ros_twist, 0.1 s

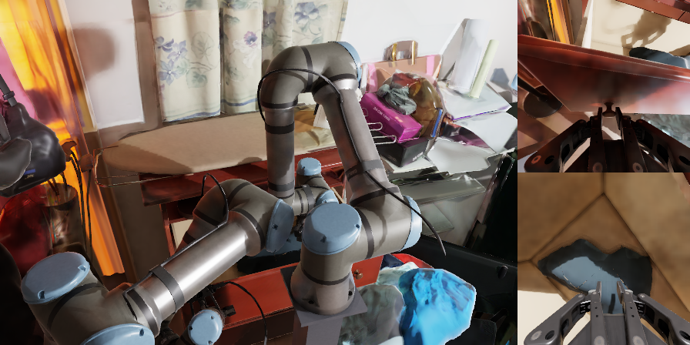R 404 -374 -250, 0 0 -100, -83 56 0, 34. L 181 -22 -283, 63 -13 -76, 7 -97 23, 29. Camera -558 28 817, 77 -20 -61, -25 -97 0

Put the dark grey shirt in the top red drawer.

right_twist: {linear: {x: 0.000, y: 0.000, z: 0.000}, angular: {x: 0.00, y: 0.00, z: 0.00}}
right_gripper: {position: 0.053}
left_twist: {linear: {x: 0.000, y: 0.000, z: 0.000}, angular: {x: 0.00, y: 0.00, z: 0.00}}
left_gripper: {position: 0.000}
